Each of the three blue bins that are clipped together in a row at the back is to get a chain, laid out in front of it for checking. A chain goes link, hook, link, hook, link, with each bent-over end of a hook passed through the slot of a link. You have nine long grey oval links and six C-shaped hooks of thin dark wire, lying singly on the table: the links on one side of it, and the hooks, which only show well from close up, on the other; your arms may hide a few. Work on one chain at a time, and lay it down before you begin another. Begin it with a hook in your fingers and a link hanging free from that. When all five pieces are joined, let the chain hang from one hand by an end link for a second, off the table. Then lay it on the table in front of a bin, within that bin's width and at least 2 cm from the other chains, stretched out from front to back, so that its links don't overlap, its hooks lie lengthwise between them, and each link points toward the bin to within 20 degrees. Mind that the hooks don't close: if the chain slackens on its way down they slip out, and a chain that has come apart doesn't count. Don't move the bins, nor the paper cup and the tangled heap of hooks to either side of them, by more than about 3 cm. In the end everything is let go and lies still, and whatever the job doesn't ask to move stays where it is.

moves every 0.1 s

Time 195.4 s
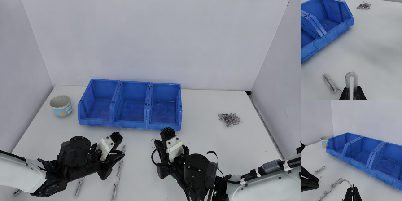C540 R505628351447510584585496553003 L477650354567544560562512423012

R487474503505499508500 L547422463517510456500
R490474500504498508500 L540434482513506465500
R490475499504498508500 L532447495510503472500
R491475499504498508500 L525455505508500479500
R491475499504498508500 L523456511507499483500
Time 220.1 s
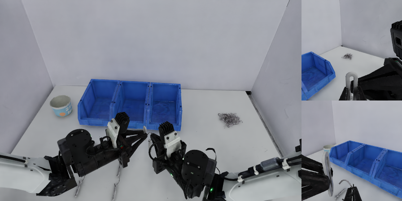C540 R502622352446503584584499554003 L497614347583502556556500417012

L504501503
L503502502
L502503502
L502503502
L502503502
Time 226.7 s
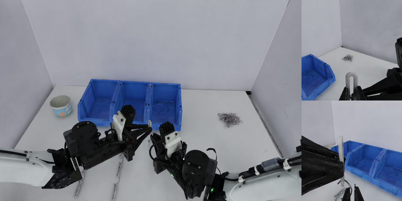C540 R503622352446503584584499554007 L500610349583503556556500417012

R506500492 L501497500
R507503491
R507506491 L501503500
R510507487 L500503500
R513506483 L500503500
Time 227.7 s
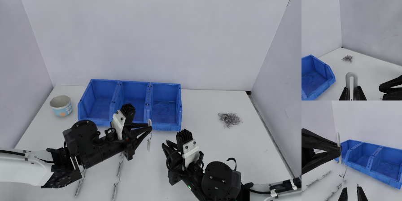C540 R512619342446505584584504554015 L500609349583503556556500417012

R510534508471503496500
R507545515462505495500
R506547520457506496500
R512549517452510498500
R518554511449513499500
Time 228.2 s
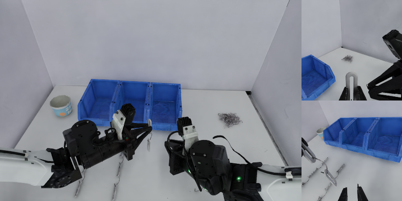C540 R515626349453538580588524541015 L500609349583503556556500417012

R527559502446518499500
R533563497445522498500
R542567489443528497500
R547566483443532497500
R552563474444538496500
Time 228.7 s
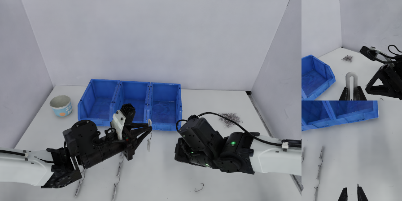C540 R526640351472577557593537495015 L500609349583503556556500417012

R555560468445542496500
R555558463448544494500
R554556460450545494500
R546552461457540493500
R538547464463536494500
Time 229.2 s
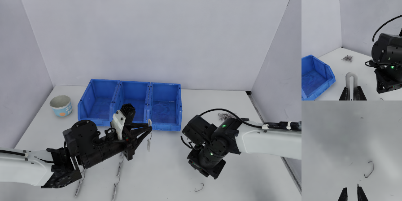C540 R543657343495598518576515437015 L500609349583503556556500417012

R526538471473526495500
R519533476480519496500
R514527481485512496500
R512525482488507496500
R512521485490505496500
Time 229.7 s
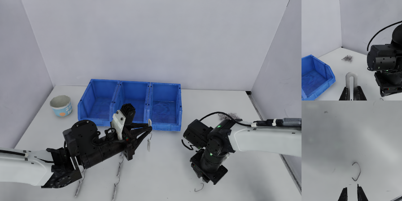C540 R546664339498600505564505424015 L500609349583503556556500417012

R512518486491503496500
R511515488492503496500
R510515489492503496500
R510515489492503496500
R510515489492502496500
R510513490493502497500
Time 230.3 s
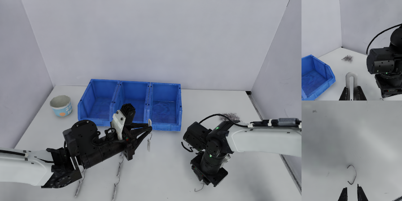C540 R547667338500600501563501422015 L500609349583503556556500417012

R507508492495501498500
R504502495
R501500497
R502500498
R501500498
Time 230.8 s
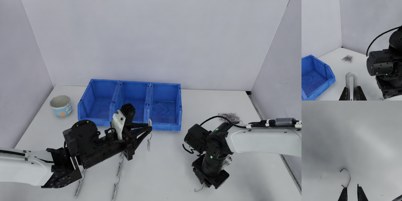C540 R548668336500600498562498422015 L500609349583503556556500417012

R501499499
hold
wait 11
R498502501
R497504501
R495509501
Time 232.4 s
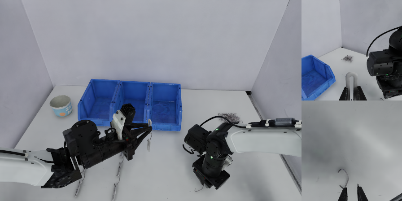C540 R549668336501600496562496422015 L500609349583503556556500417012

R493514501
R491517501
R491517501
R493514500
R494511499
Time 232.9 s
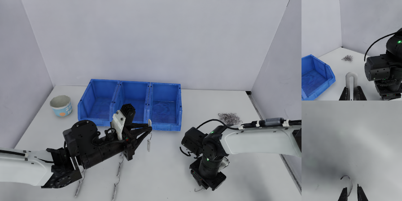C540 R547672337501600496562496421015 L500609349583503556556500417012

R497509498
R498507498
R499506497
R499506496
R499506496
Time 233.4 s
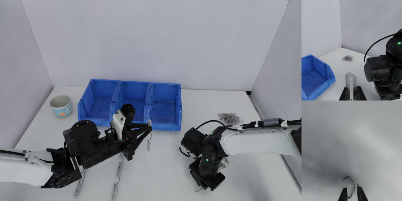C540 R547673337501600497562497421015 L500609349583503556556500417012

R500505497
R500503498
hold
hold
hold
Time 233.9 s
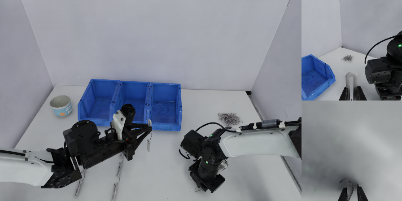C540 R547674336501600497562497421015 L500609349583503556556500417012

hold
R500501500
R500503500
R500505500
R500506500
R500505500
R500503500
R500503500
R501503499
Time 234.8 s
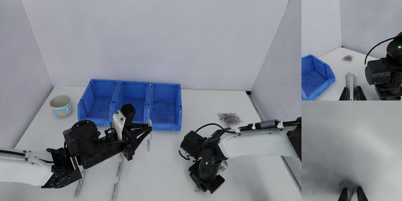C540 R547675336501600497562497421015 L500609349583503556556500417012

R501503499500500499491
R501503499500500499491
R501503499500500499495
R502503498
R502503499
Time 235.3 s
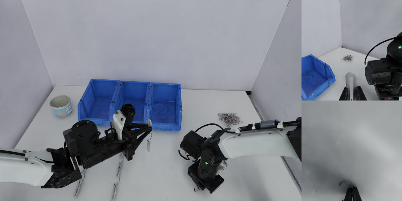C540 R546675337500600498562498421003 L500609349583503556556500417012

R502503498
R502502498
R502502498
R502503498
R502503498
R502502499
R502502498
R502502498
R502502498
R502500499
R502497499
R498488502502497500500
R495480504505493501500
R486463512514483503500
R476447520522474506500
R462426531535462509500
R452414541545453511500
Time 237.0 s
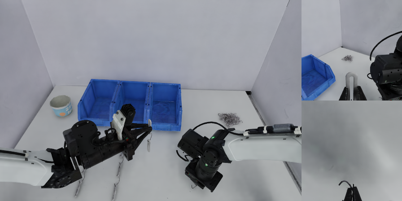C540 R543669337498600509575507434003 L500609349583503556556500417012

R446406545556448509500
R442402546563447507500
R447399538568451503500
R453396531572456501500
R462391523574465500500
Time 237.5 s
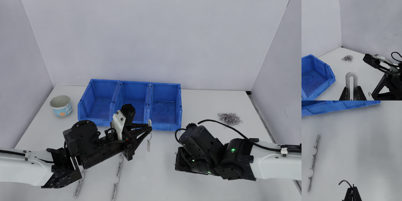C540 R523642346465574558593534513003 L500609349583503556556500417012

R469383516576472501500
R476383512571481502500
R481384509566488504500
R484397511555495506500
R486409512545498507500
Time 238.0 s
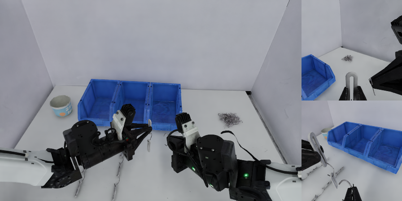C540 R514617348447526580584507554003 L500609349583503556556500417012

R484427516532501508500
R482446518522501507500
R482456517515501507500
R485454516512501509500
R490452512510501510500
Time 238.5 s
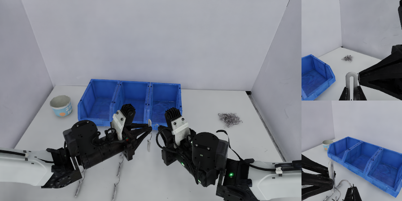C540 R507612352446514583583496555003 L500609349583503556556500417012

R494455509509501510500
R497458508508501510500
R499461507508501509500
R499462507507501509500
R499461506507501509500
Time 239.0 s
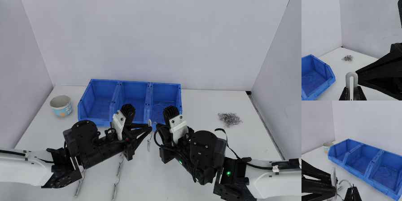C540 R506611352446512583583496555003 L500609349583503556556500417012

R500461506507501509500
R500465506507501509500
R502476505505501506500
R503486503503501503500
R502494501
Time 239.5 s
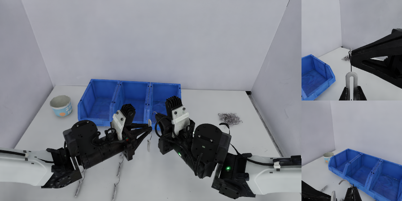C540 R505602354446503584584499554003 L500609349583503556556500417012

R501497499
R501498499
R501499499
R501498499
R501499499
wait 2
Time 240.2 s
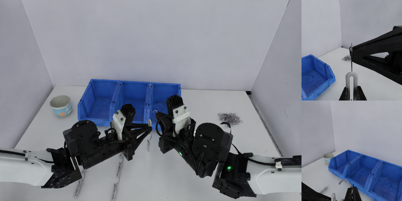C540 R506601354446502584584499554003 L500609349583503556556500417012

R500502500
R500503500
R500503500
R500503500
R500502499
R500502500
R500502500
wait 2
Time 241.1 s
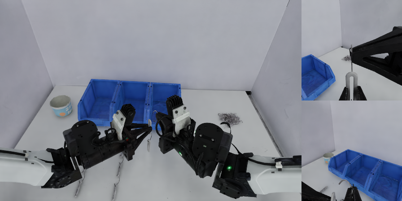C540 R506601354446503584584499554003 L500609349583503556556500417012

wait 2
L501499501
L501498501
L503498502
R499500500 L504497502
L505497503
L505495503
L505493503
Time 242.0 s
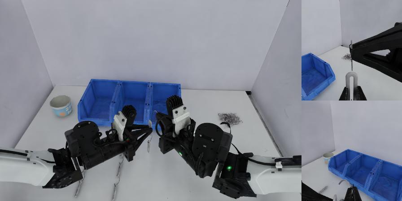C540 R506602354446503584584499554003 L501611350582505556556500417012

L504491502
L504490502
L504489502
L503489502
L503490502
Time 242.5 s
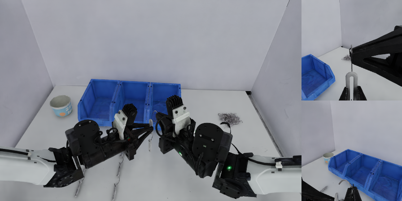C540 R506602354446503584584499554003 L501609350583503556556500417012

L502495501
hold
L500502500
L500503500
L500503500
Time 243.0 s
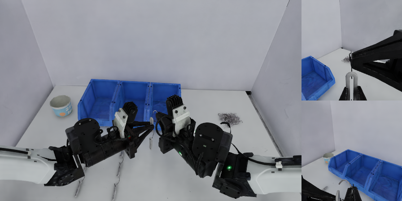C540 R506601354446503584584499554003 L502608350583503556556500417012

L500502500
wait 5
L500500501
L501500501
L502500502
L504499502
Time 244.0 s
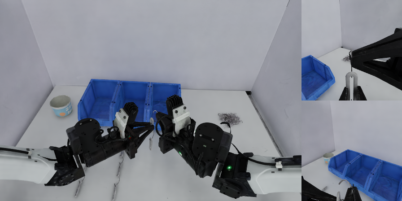C540 R506601354446503584584499554003 L502609350583503556556500417012

L504498502
L503498502
L502499501
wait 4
L500501501
L501501501
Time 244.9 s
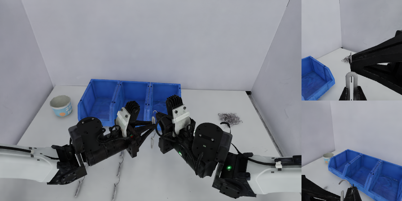C540 R506601354446503584584499554003 L503609351583503556556500417012

L502503501
L503503501
L502503501
L502502501
L501500501
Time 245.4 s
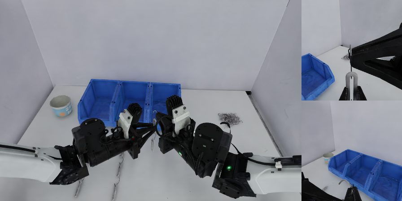C540 R505602354446503584584499554003 L504611352582505556556500417012

L501500501
hold
L501499500
L500498500
L500498499
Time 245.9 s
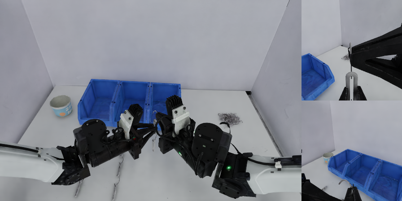C540 R506602354446503584584499554003 L504612352582505556557500418012

L499497500
L499498499
L499498499
L500498499
L499498499
L499498499
hold
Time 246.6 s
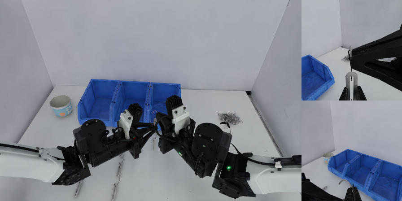C540 R506602354446503584584499554003 L504611352582503557557500418012

hold
L499502499
L499503500
L499503499
L499503499
L499503499
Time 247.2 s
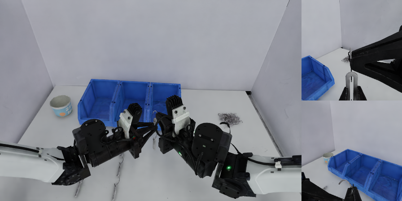C540 R506602354446503584584499554003 L504611352582502557557500418012

L499503500
hold
hold
hold
L500500499500501500512
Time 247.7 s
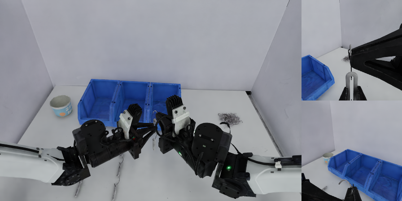C540 R506602354446503584584499554003 L504611352583503556556500417013

L500500499500501500512
L500500499500500500510
hold
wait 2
L497500500
L495500498
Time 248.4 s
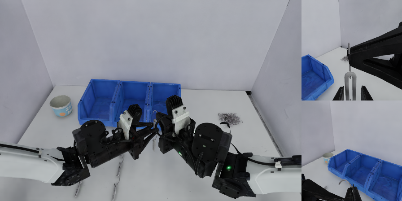C540 R506602354446503584584499554003 L504612352583504556556500417024

L488499496
L482496494501499500500
L471494501501496504518
L464494508501494508518
L451504528498489518512
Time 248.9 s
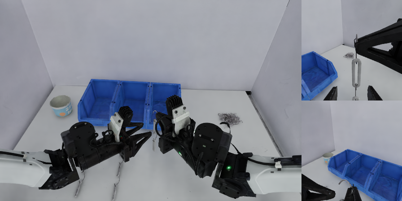C540 R506602354446503584584499554003 L496611351581506559559502419042

L441518543495485528500
L430535554490483538500
L425543559486483544500
L416545552481485545500
L407549542477486546500
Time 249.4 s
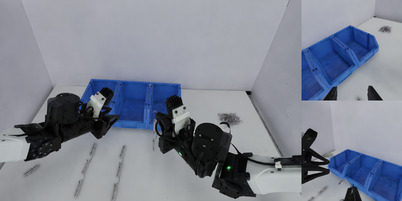C540 R506602354446503584584499554003 L467619374554539574574519436042

L400556523471489544500
L397562508467491542500
L395564489462493537500
L395562476460495533500
L400559460458497526500
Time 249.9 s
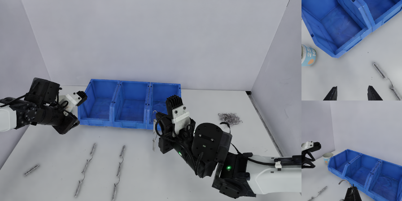C540 R506602354446503584584499554003 L426637379515580558576529441042

L405556449456498521500
L416555439456499515500
L426553434457500510500
L444549438463501505500
L457546443467502502500
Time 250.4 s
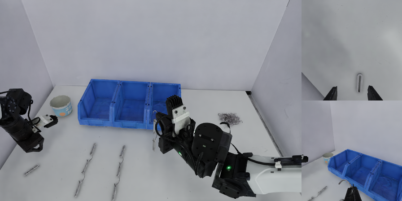C540 R506602354446503584584499554003 L394656362498598518578513439042

L475541453474503500500
L485535461480504499500
L494523472486504499500
L497515481491503499500
L499508488494502500500
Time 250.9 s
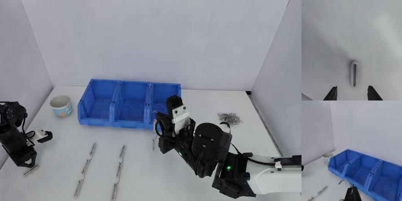C540 R506602354446503584584499554003 L389666354499600503577503436042

L499506489494502500500
L500505489494501500500
L499505489494501500500
L499505488494501500500
L500505488493501500500
L500504488494501500500
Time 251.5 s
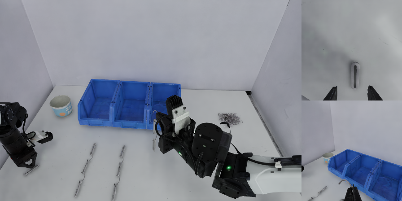C540 R506602354446503584584499554003 L389667354499600502576502436042

L500503489494500500500
L500500492496500500500
L500500495
L500500497
hold
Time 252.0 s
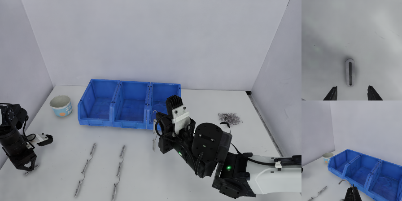C540 R506602354446503584584499554003 L389668351499600498576499435042

hold
L499499502
L499499502
L500499502
L500499502
L500499502
L500499502
L500499502
L500499502
L500499502
L500499502
hold
L500499502
L500503502
L500506502
L500514503
L500520503
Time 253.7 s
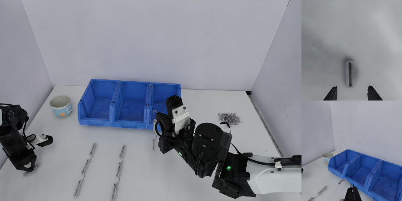C540 R506602354446503584584499554003 L389669351499600497576499436042

L500522503
L500521500
L500515499
L500511499
L500507499
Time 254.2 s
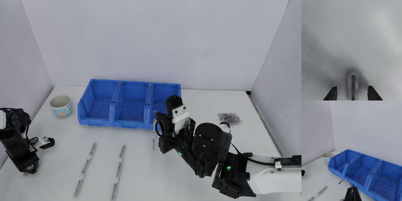C540 R506602354446503584584499554003 L389674352499600498576499435042

L501506497
L501506496
L501506496
L501505496
L500503498
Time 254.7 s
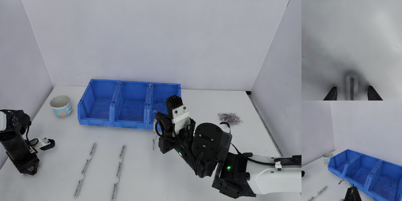C540 R506602354446503584584499554003 L389675352499600497576499435042

hold
hold
L500502499500500500467
L500502499500500500467
L501502498500500499479
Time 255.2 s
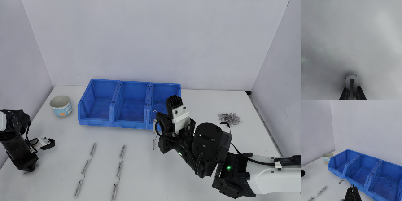C540 R506602354446503584584499554003 L389675352499600499576500435012

L501501497
L501501497
L501502497
L501501497
L501501497
L501499497
L501496497
L505488501501500499500
L509481505503500499500
L521467516510502499500
L531454527517502499500
L550441541526504497500
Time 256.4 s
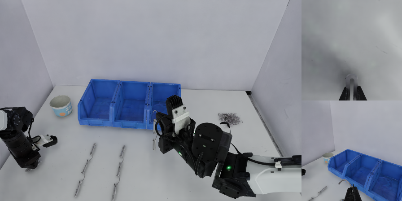C540 R506602354446503584584499554003 L394670355498600505574505433012

L562435551532504495500
L575433552535504490500
L584431554539503486500
L591428547540503480500
L596424541540503475500
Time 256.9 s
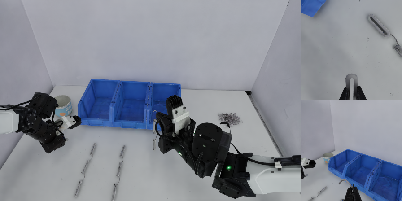C540 R506602354446503584584499554003 L421652368509591540567524430012

L599422528538504470500
L601423515536506466500
L599424498532508461500
L598421487529509458500
L593415474526511453500
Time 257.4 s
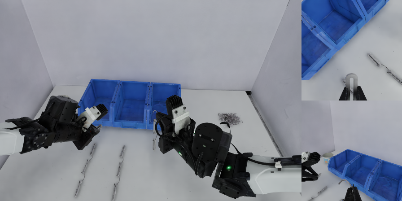C540 R506602354446503584584499554003 L457635367542565563566526429012

L591409463524513450500
L581409455520514449500
L574408451517515449500
L562415459513512454500
L553421467510511458500
